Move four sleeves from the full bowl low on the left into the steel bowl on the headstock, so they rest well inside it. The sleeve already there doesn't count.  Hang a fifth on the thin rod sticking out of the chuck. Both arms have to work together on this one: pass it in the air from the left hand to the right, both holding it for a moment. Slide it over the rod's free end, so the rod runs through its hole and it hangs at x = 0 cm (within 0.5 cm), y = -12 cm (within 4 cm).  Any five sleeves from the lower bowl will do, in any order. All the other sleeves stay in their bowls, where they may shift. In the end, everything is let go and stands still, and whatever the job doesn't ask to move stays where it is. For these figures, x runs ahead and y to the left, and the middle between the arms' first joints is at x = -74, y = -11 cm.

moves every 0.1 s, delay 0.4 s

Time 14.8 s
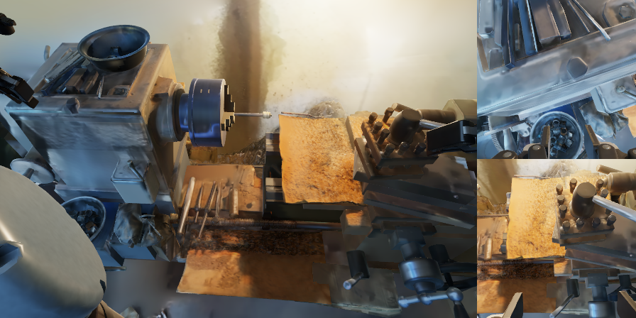C550 R584582321504587549600500492088 L378602367504595529592508461036

L472616477493519503500
L473618482493519503500
L475618485493518504500
L476615487494518504500
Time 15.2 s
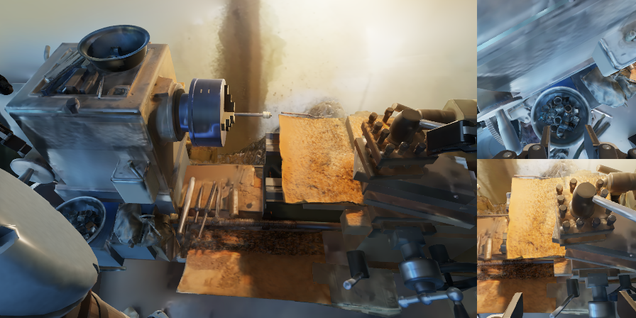C550 R584582321504587549600500492088 L369626356505597523585508447036

L477612488494517504500
L480600489495516503500
L482589490495514503500
L486570492496511502500
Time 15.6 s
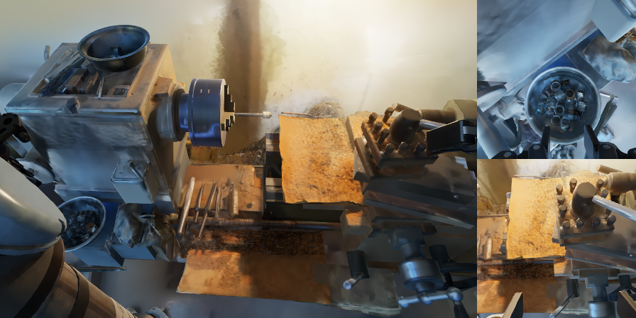C550 R584582321504587549600500492088 L363654352505598516575507435036

L489555494497508502500
L493536496498505501500
L496522497499503501500
L498512498
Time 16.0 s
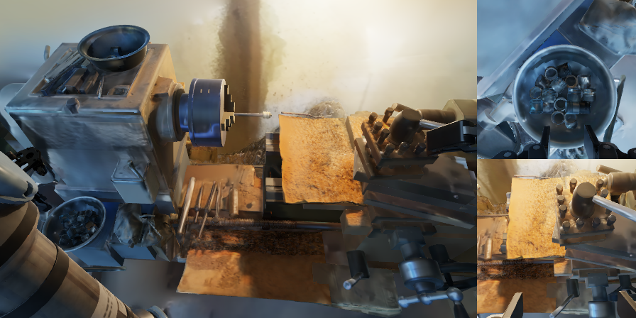C550 R584582321504587549600500492088 L358677350505599511566506425036

L499506499
L499503499
L499502499
hold
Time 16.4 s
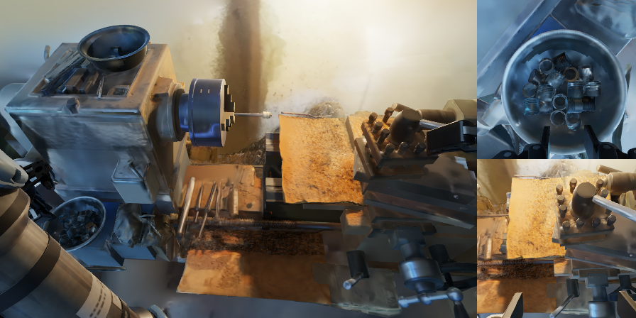C550 R584582321504587549600500492088 L356686349504599510563505422036

hold
hold
hold
hold
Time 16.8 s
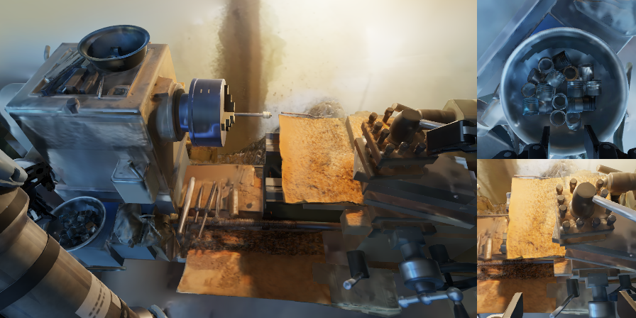C550 R584582321504587549600500492088 L356686348504599510563505422036

L503508499499499500500
L505517498497497501500
L508533496495495502500
L511547494493492503500
L511554495494493502500
L510557496496495502500
L507550498498497501500
